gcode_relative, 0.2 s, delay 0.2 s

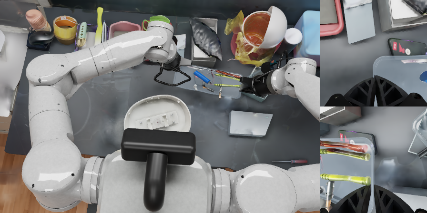R 358 -274 143, 12 42 -90, -9 -90 -43, 4. L 425 -29 137, 9 -25 -97, -12 -96 23, 5. Camera -2 -8 1165, 26 2 -96, 9 -100 0

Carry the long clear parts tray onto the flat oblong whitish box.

T1 G91 G1 X-22.2 Y-42.2 Z-11.3 A0.0 B0.0 C0.0 S0.0
T2 G91 G1 X-24.2 Y-42.0 Z-10.6 A0.0 B0.0 C0.0 S0.0
